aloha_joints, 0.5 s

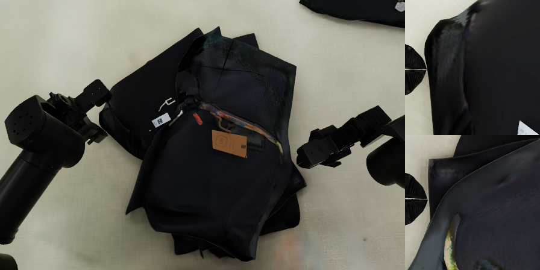R joints -47 -67 50 -117 4 21 85, 402 -252 55, -4 24 -97, 94 35 5, 0. L joints -69 50 -65 -91 5 68 -70, 546 309 42, 14 -18 -97, -84 -55 -2, 0. Camera 207 50 836, 36 -4 -93, -11 -99 0
[-1.201, 0.874, -1.132, -1.580, 0.093, 1.183, -1.213, 0.00, -0.821, -1.162, 0.878, -2.034, 0.074, 0.370, 1.492, 0.00]

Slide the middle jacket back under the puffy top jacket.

[-1.247, 0.805, -1.184, -1.465, 0.048, 1.055, -1.237, 0.00, -0.775, -1.222, 0.867, -2.181, 0.042, 0.531, 1.455, 0.00]
